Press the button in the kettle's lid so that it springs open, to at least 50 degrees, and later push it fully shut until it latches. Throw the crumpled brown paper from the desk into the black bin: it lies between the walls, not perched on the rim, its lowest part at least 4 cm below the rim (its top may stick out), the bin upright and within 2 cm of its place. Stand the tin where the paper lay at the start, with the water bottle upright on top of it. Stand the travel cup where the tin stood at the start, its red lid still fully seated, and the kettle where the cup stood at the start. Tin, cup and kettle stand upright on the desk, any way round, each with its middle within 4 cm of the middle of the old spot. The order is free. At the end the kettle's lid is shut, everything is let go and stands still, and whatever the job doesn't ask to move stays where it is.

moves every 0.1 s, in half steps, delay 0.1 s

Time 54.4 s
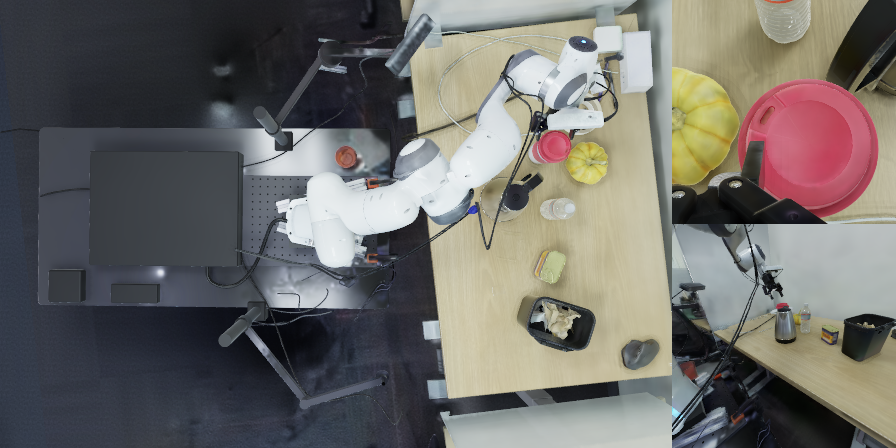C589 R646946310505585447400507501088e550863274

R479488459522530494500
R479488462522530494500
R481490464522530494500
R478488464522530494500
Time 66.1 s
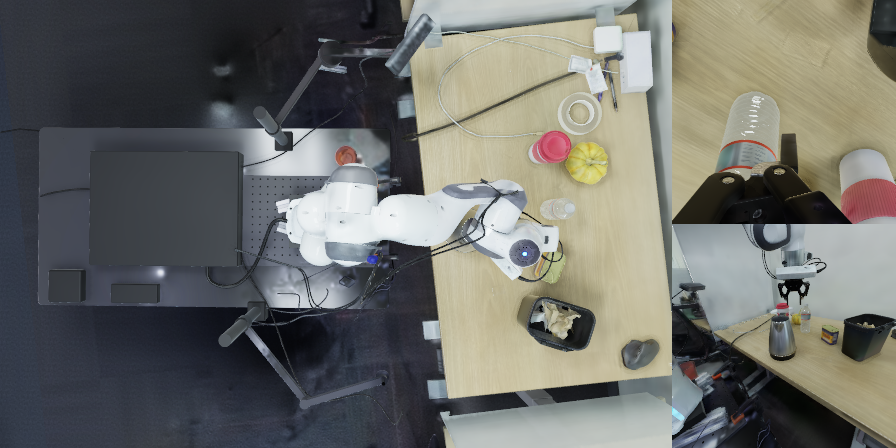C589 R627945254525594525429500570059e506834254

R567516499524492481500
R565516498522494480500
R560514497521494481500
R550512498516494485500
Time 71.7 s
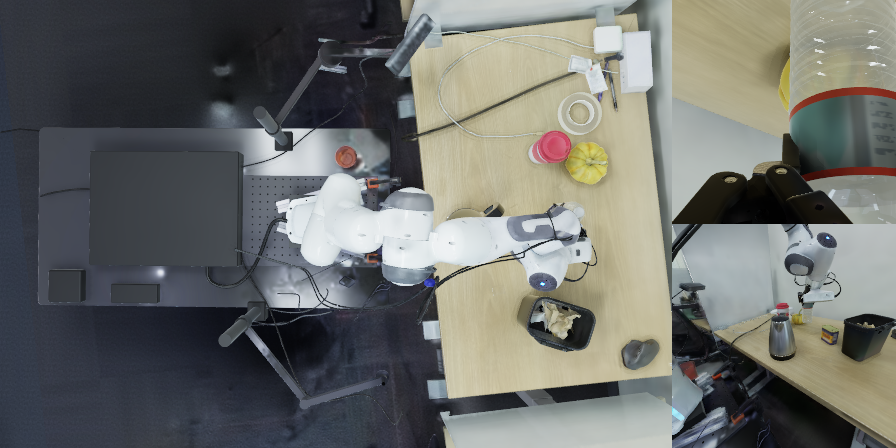C589 R663953261543574552423501563057e535846244

R505496509
R507488505
R504482496
R502486496
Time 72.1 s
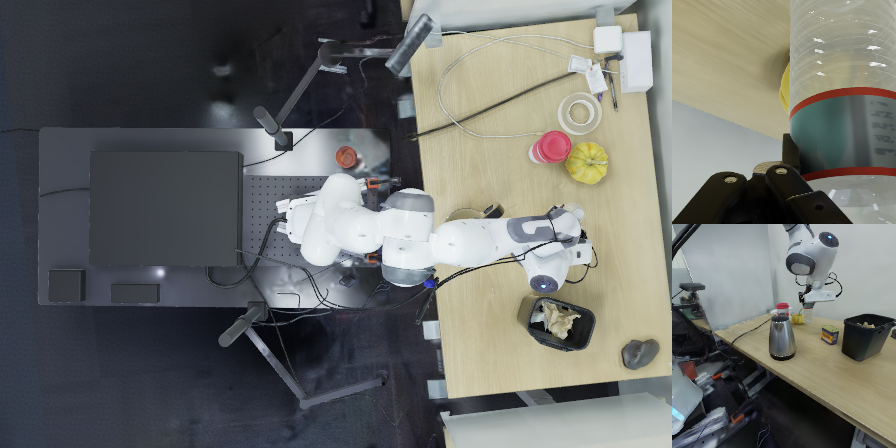C589 R663953260543574552423500563057e535846243

R501490501
R501496501
hold
hold
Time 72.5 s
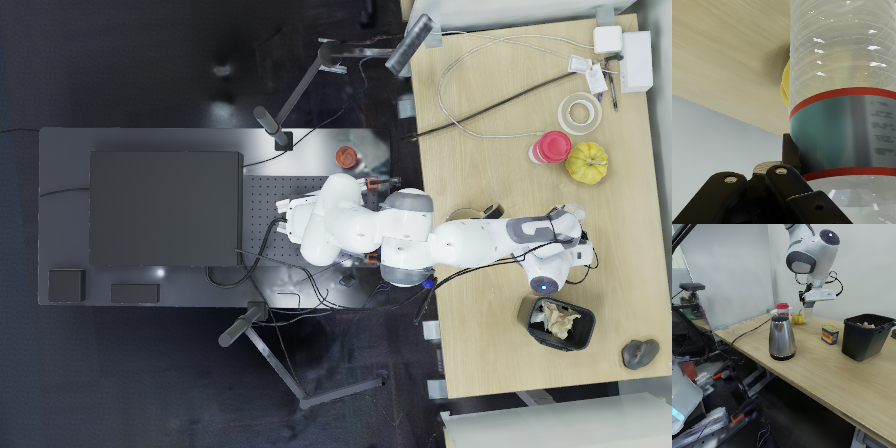C589 R663952261543573553422500563057e534846243

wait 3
R500488473
R497476446
R495466429
R492468434
R494480440
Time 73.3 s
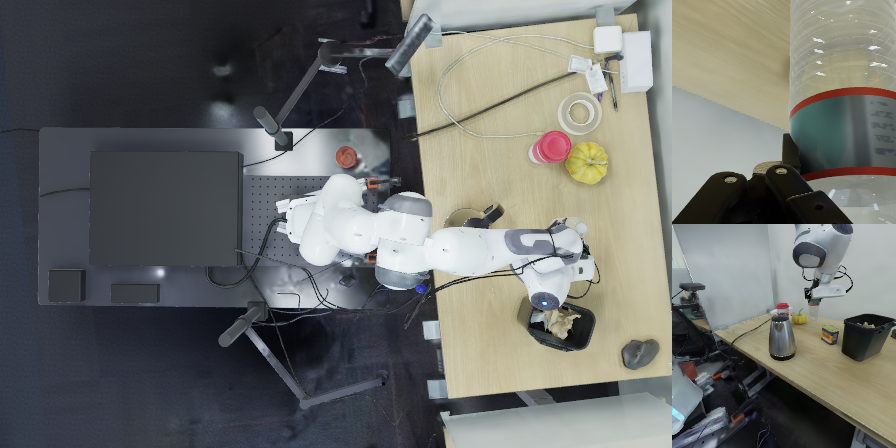C589 R663946248543573552423500563057e532845241

R495486437
R494492430
R496496430
R498504435
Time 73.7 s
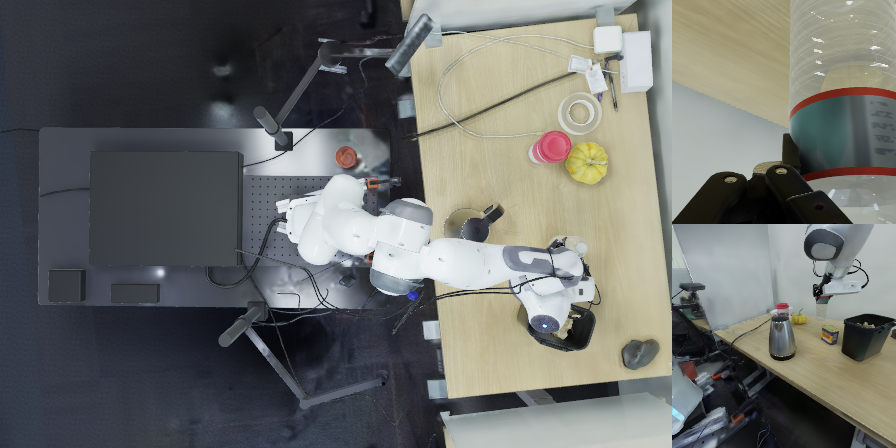C589 R661944234543573552423500564057e532846237

R497506443
R498504462
R498514474
R501522483
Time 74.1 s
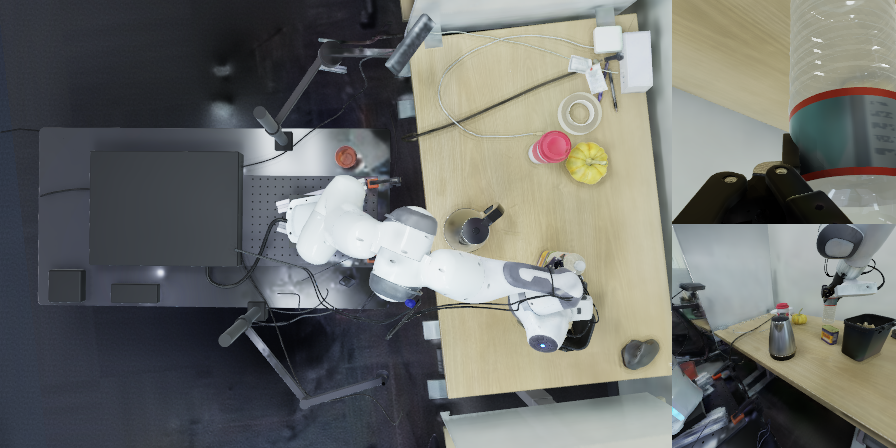C589 R661945225543573552423500563057e533847234

R501526480
R501518480
R501508489
R499508499
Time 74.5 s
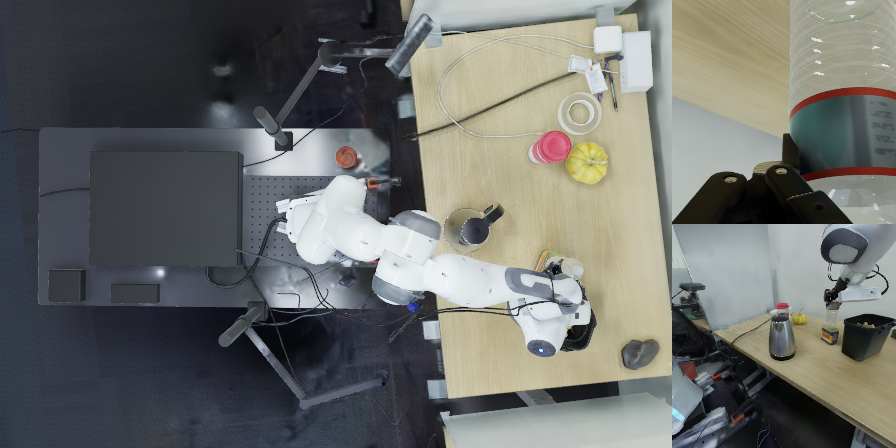C589 R661949221543574552423500563057e535849232

R501512501
R501516501
R503518500
R501514501
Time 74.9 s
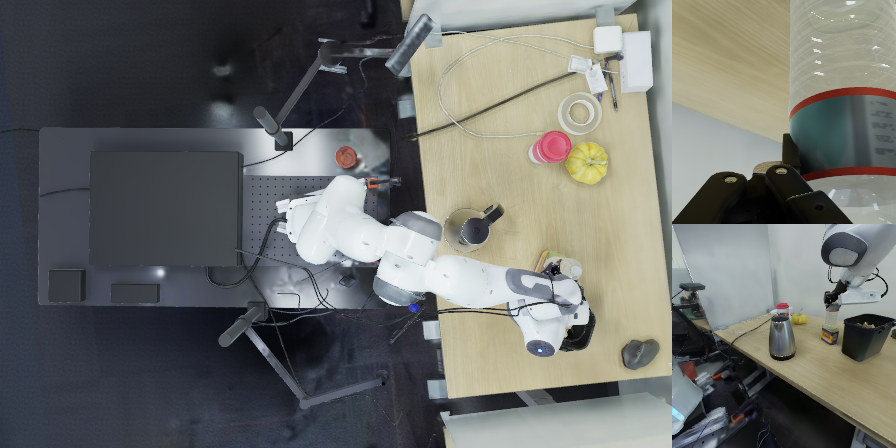C589 R661952221543574552423500563057e536850231

R501508501
R500504500
R500504500
R500504500
R500504500
R500504500
R500504500
R500504500
R500504500
R500504500
hold
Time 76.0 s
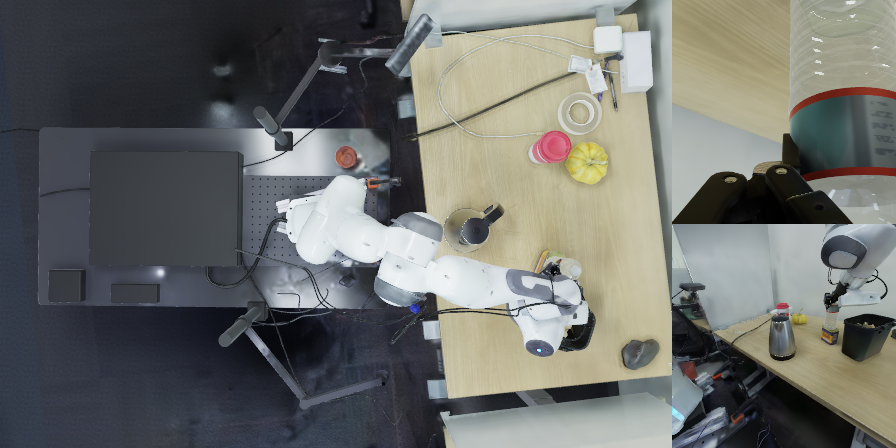C589 R661952221543573553423500563057e536850231

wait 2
R500504500500500500531
R500504500500500500531
R500502500500500500531
R500496500501500501523
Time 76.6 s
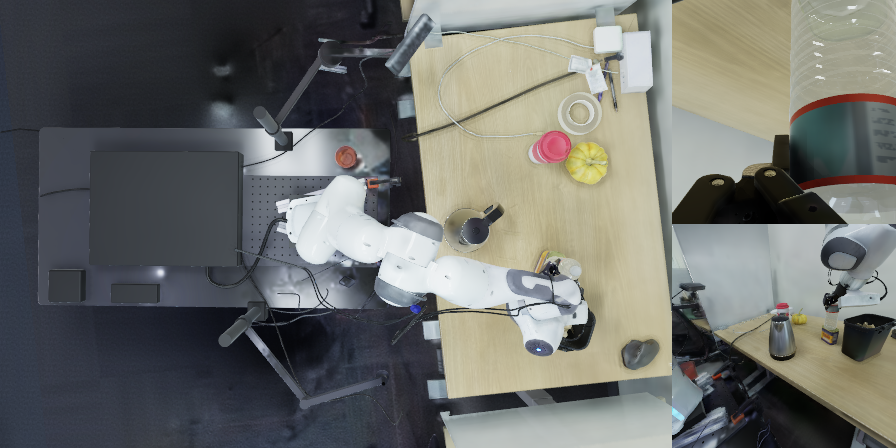C589 R661954222543573552423500563075e536850231

R500490500500500500513
R497496500
hold
hold
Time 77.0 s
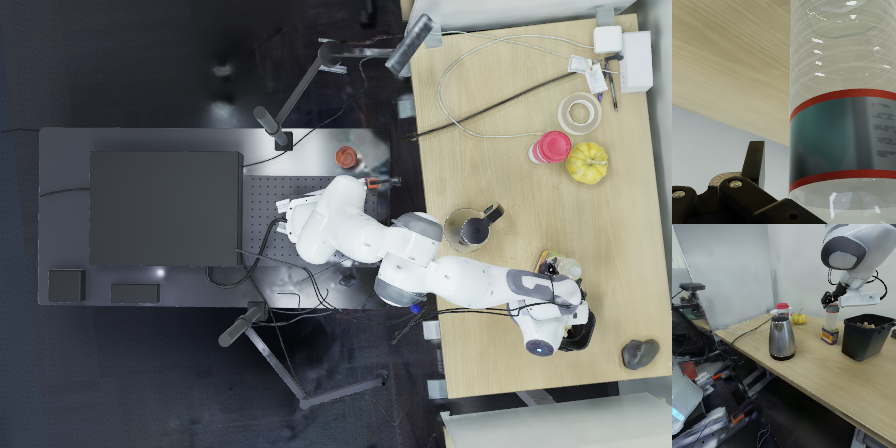C589 R661953221543573553423500563088e535850231

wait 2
R483472481
R467444460
R460418458
R467416470
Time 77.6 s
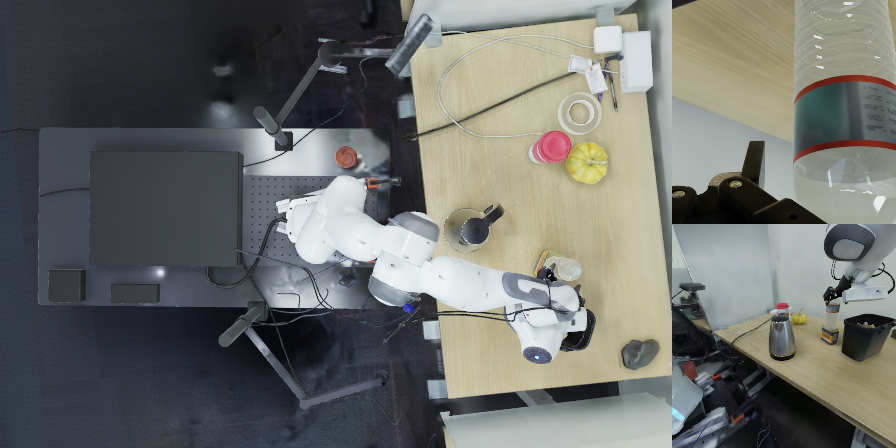C589 R656942215544573552423501563088e531847232

R489420491
R499414499
R500408500
R497410500
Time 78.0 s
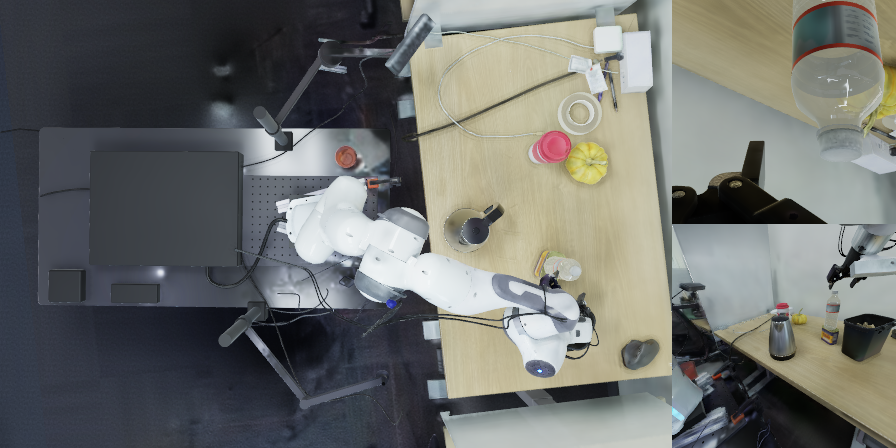C589 R655926214543573552423501563088e526843234

R497452500
R500488500
R501512499
R504504499
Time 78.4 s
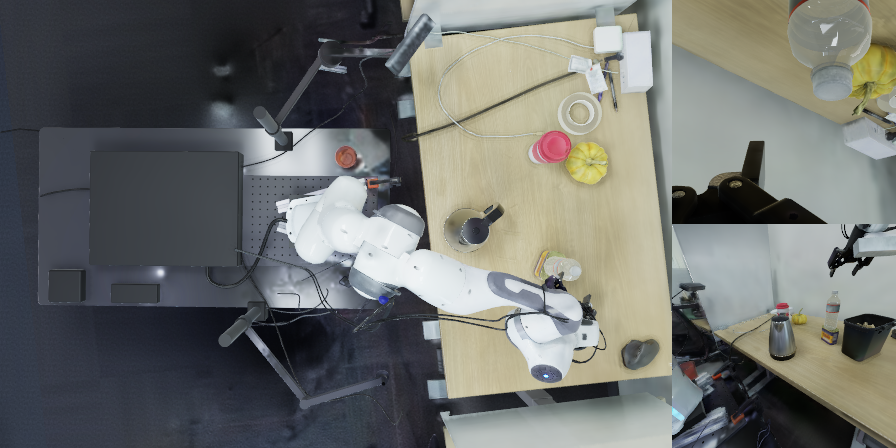C589 R654918214543574552423500563088e523841235

hold
hold
hold
hold
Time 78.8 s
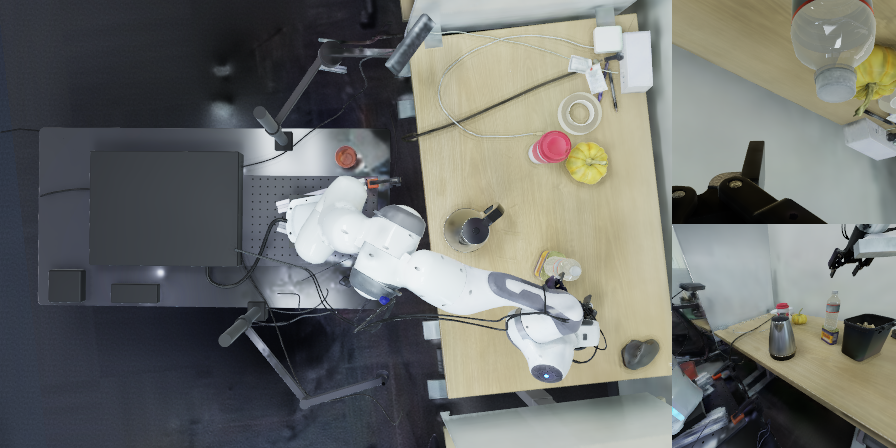C589 R654918213543574552423500563088e523841235

hold
hold
hold
hold
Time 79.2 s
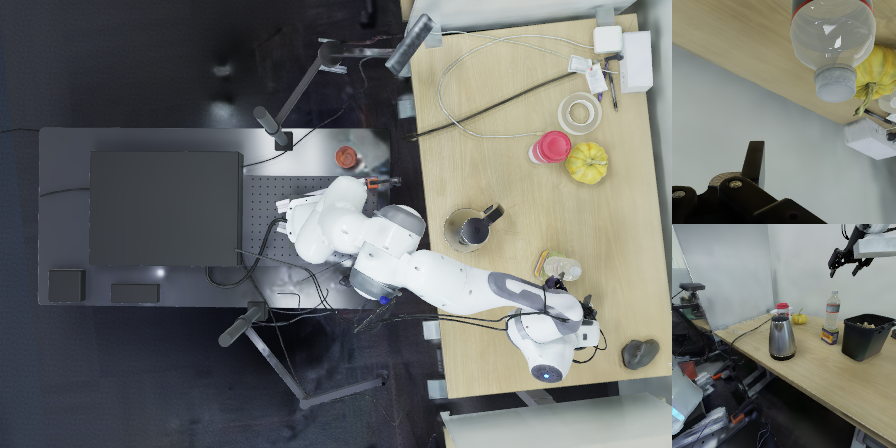C589 R654918214543573552423500563088e523841235

hold
hold
hold
hold
